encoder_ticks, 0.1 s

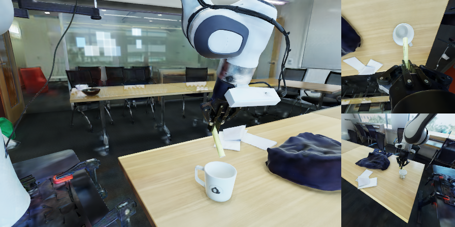R joints -41 25 31 -129 19 150 -101, 545 -35 207, 10 36 -93, -95 32 3, 16. Camera 85 -397 416, 60 75 -28, 78 -62 0
1584,2330,2396,580,2267,3750,895,16

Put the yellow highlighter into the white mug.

1554,2347,2421,575,2294,3761,839,0
